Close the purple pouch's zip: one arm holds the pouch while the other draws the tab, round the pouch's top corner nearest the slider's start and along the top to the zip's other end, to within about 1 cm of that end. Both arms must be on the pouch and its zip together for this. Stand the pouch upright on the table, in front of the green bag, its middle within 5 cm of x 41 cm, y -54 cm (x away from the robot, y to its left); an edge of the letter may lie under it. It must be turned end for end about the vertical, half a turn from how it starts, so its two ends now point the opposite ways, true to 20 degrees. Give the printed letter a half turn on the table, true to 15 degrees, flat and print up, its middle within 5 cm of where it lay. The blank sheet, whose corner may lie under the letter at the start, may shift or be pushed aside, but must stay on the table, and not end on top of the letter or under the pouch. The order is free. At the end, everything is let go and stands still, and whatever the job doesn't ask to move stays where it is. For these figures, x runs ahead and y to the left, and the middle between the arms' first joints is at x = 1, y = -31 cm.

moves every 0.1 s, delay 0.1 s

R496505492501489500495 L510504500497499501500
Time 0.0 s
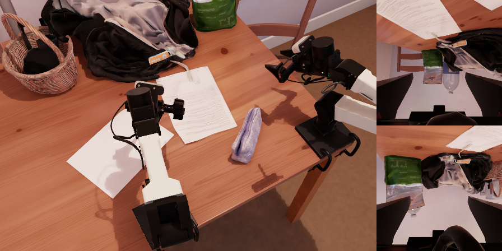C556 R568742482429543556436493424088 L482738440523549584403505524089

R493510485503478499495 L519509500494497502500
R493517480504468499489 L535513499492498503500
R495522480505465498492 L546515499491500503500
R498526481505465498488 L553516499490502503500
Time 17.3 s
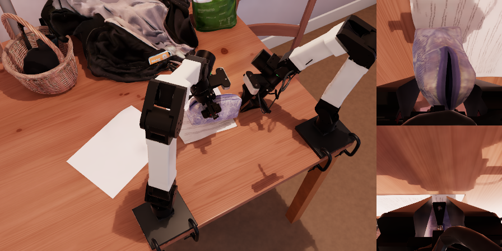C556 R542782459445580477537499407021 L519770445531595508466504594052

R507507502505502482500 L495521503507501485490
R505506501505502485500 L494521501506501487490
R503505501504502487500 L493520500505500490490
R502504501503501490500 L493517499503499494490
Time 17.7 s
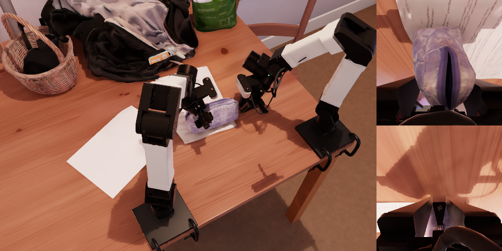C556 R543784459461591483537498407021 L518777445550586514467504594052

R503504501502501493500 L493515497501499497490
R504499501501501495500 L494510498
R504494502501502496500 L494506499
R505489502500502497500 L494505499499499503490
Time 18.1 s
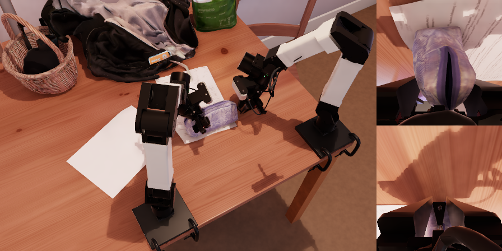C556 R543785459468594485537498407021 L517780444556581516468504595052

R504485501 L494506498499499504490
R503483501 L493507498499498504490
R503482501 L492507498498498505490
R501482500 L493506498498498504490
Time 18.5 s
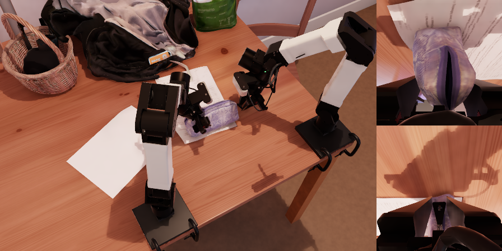C556 R544779459469594485537497407021 L518780444557581516468503595052

R500481499 L493506498499498504490
R497481498 L494505499499499503490
R493480498 L495505499499499503490
R490481496 L497503499
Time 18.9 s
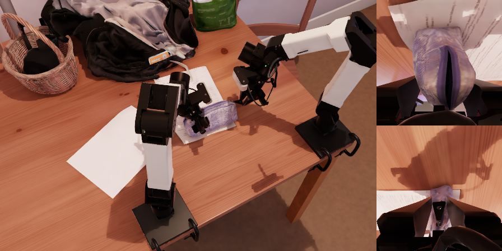C556 R543773460471595486536497407022 L517781444555582516467503594052

R488482495 L498503499
R485485494 L498503499
R482486494 L499503499
R480488493 L499503499
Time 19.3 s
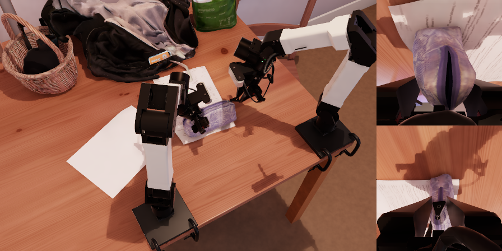C556 R539767458472595486536497407021 L516781444554582516466503594052

R478490493499501503500 L500502499
R479492494500501503500 L500502499
R481493495499500503500 L500502499
R484494496499500503500 L501502499
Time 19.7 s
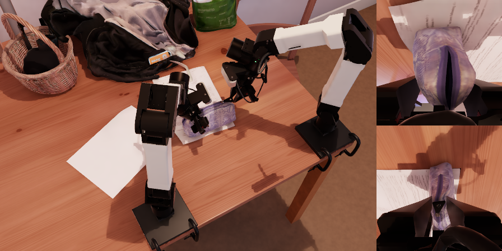C556 R534765457472595487536497407021 L516781444553583517466503594052

R487494497499500503500 L501502499
R490494498499500503500 L502502499
R492495498499500503500 L502501499
R493496499499500503500 L502501499500502500529
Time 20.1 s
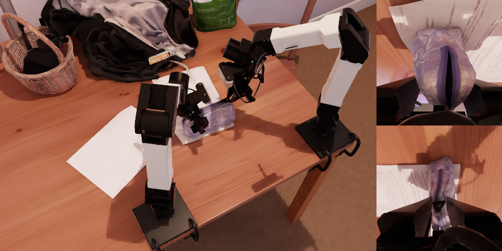C556 R532765456472595486536497407021 L515781444553583517465504594052

R493496499499500504500 L502502499500502500529
R493496499499500503500 L503501499501502500523
R496497499 L510492502502502495505
R499498499 L510491504502502494500
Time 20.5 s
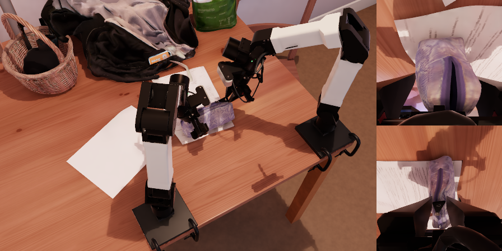C556 R530764456470594486536498407021 L513784443549586515465504594080

R500500500 L507494503501501495500
L504497501501501497500
L502495501505502489500
L501491502509503480500
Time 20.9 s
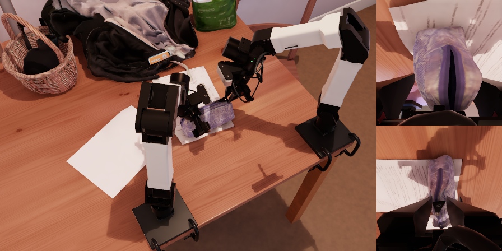C556 R530764456469594486536498407021 L515782444554583516467504594080

L496490501512503473500
L492490498513502470500
L489493496512501470500
L489494496512501470500
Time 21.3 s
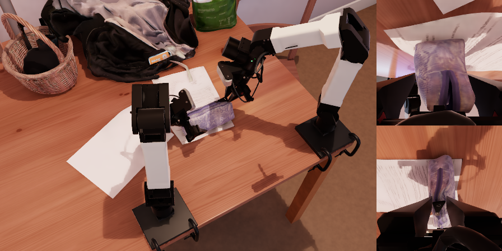C556 R530764456469594486536498407021 L512780443578558524468503595080

L492498497510501476500
L495501498508500482500
L498503499505500489500
L498504499503499492500
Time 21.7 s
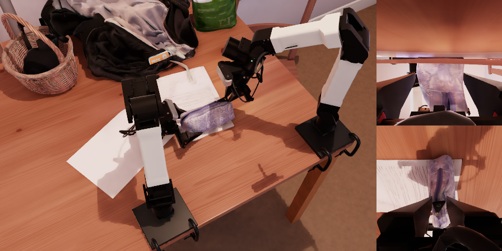C556 R530764456469594486536497407021 L509780441591531529468502595080

L499502499501500496500
hold
hold
L501501498
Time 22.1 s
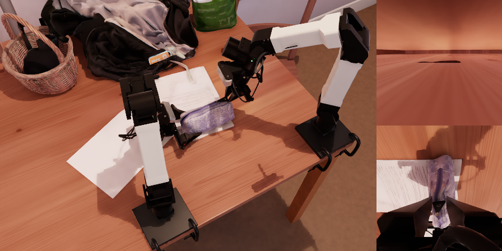C556 R530764456469594486536497407021 L509780442592526530468501595080

L500501498
hold
hold
hold
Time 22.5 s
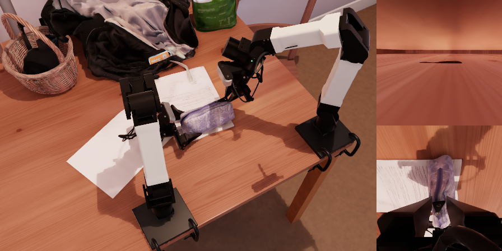C556 R530764456469594486536497407021 L509780441592526530468502595080

hold
L500500500500500499460
L500500500500500500460
L500500500500500500460
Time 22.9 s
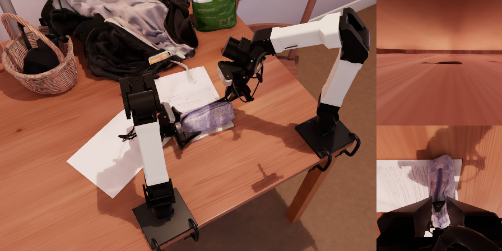C556 R530764456469594486536497407021 L509780441592525530469502595061

L500500500500499500460
L500500500500499500460
L500500501500500500460
R493501497502501495500
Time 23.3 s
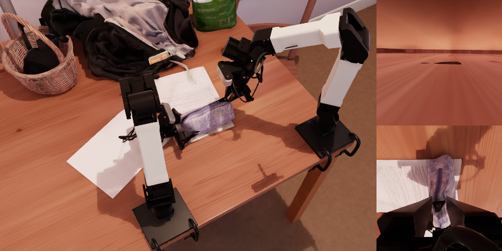C556 R530764456469594486536497407021 L509780441592525530468503595055

R487502492503501489500
R478501489504500488500
R474500488503500489500 L502499499
R470501487502500493500 L501498500
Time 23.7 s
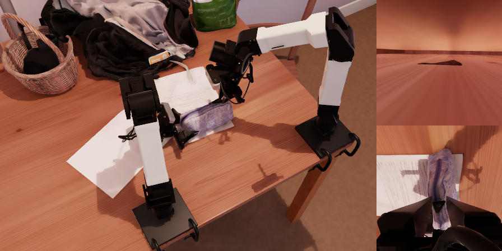C556 R524763453482598490535497406021 L508781441592526531467503595055

R467502486502500496500
R464503486
R462503485
R462504484 L501499499
